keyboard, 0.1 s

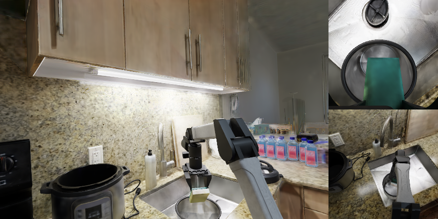R 137 353 699, 3 99 17, 100 -3 4, 61. Camera 576, 0 -1 100, 100 4 0

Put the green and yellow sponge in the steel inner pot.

> f12 x4
